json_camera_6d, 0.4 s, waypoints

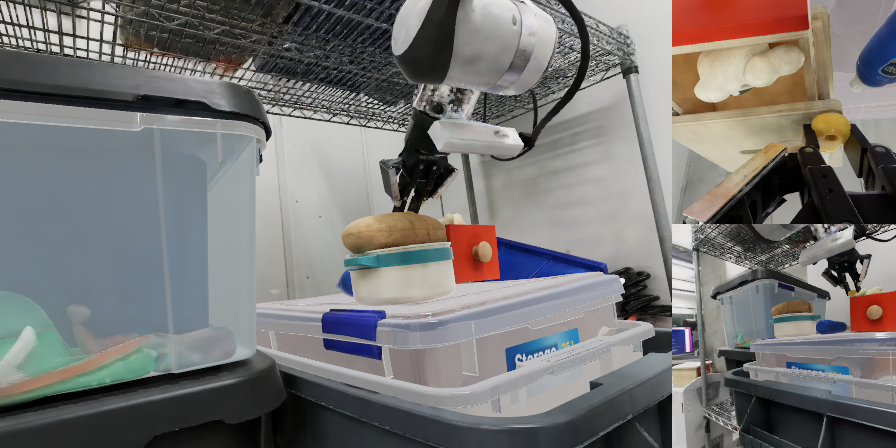R 115 -21 662, -21 83 51, -91 3 -42, 26. Camera 291, -9 -99 13
{"arm": {"position": [0.115, -0.021, 0.662], "rotation": [0.364, 0.551, -0.751, -0.908, 0.030, -0.418], "gripper": 0.026}}

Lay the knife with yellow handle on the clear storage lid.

{"arm": {"position": [0.119, -0.049, 0.651], "rotation": [0.368, 0.548, -0.751, -0.907, 0.032, -0.421], "gripper": 0.000}}
